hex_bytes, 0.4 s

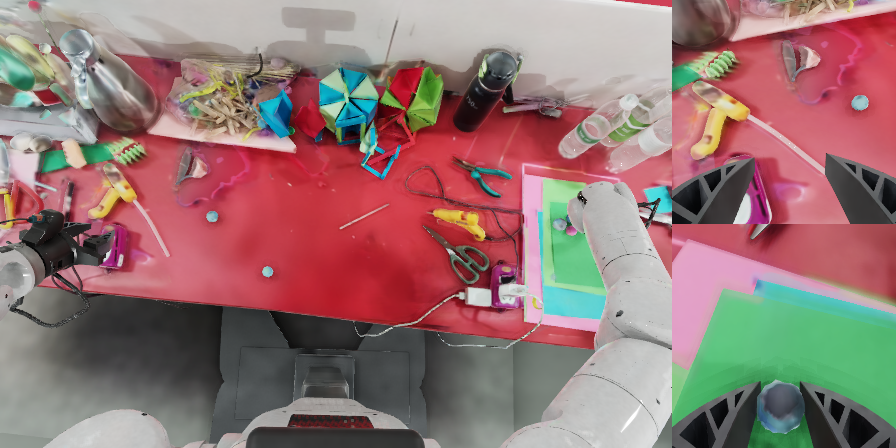R 652 945 260, 49 87 10, 20 -1 -98, 26. L -444 774 196, 17 82 55, 95 1 -30, 58. Camera 967, 3 96 27, 100 -3 0

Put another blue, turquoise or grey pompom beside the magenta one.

7F08048058128107FB8A78008008008008008005A1
